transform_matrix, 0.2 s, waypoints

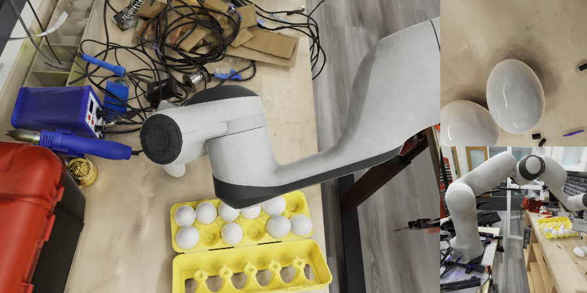R 695 16 95, -22 -53 -82, 93 -38 0, 66. Camera 666 364 711, 2 -45 -89, -100 -6 1
matrix: 0.307 0.926 -0.220 0.695 0.757 -0.378 -0.533 0.016 -0.577 -0.003 -0.817 0.095; gripper: 0.066

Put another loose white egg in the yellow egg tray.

matrix: 0.262 0.948 -0.182 0.695 0.778 -0.319 -0.541 0.014 -0.571 0.000 -0.821 0.089; gripper: 0.068
